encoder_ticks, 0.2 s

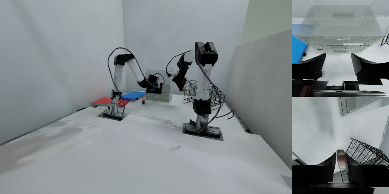R joints 23 94 80 -52 -7 -53, 335 -146 173, 29 28 -92, 95 -20 24, 28. L joints -41 99 39 37 -43 -16, 364 85 109, 95 -1 -30, -1 -100 0, 90. Camera -700 -224 399, 89 34 -29, 36 -93 0
2307,3121,2956,1454,1968,1449,28,1580,3179,2491,2470,1562,1864,90

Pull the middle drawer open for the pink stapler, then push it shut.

2307,3121,2956,1454,1969,1449,0,1596,3218,2514,2509,1581,1889,90
